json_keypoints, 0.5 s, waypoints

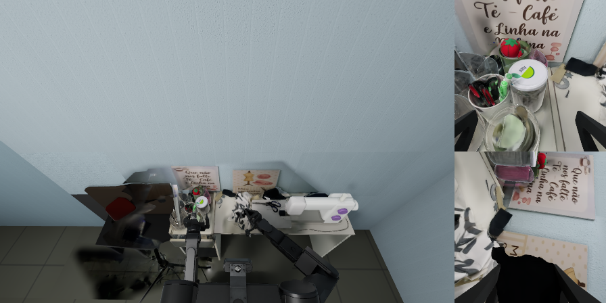R 467 -67 152, 71 68 -17, 7 17 98, 50. L 439 234 168, 93 1 -38, 2 -100 2, 99. Camera -42 7 1292, 67 4 -74, 2 -100 -3
{"right": {"points": [381.7, -148.5, 171.7, 465.0, -72.8, 117.3, 469.8, -61.0, 186.4]}, "left": {"points": [328.3, 232.8, 213.2, 440.3, 174.1, 168.7, 438.4, 293.5, 166.7]}}

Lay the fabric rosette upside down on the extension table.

{"right": {"points": [344.3, -180.8, 166.1, 455.4, -148.8, 119.8, 446.5, -110.0, 173.0]}}
